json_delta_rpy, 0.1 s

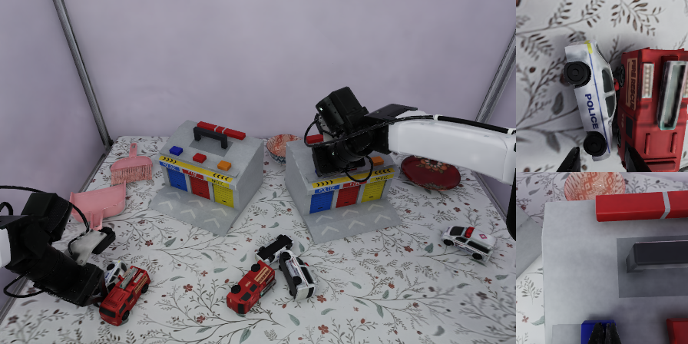R 458 -99 153, 60 16 -78, 27 -96 1, 0. L 188 370 51, 22 -19 -96, -35 -93 11, 34. Camera -173 39 657, 77 2 -64, 2 -100 -1

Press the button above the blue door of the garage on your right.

{"right": {"position": {"x": 4.6, "y": 2.6, "z": 4.9}, "rotation": {"roll": 1.2, "pitch": -2.9, "yaw": -0.3}}, "left": {"position": {"x": -2.7, "y": 0.2, "z": -6.2}, "rotation": {"roll": 0.0, "pitch": 0.8, "yaw": -0.1}}}
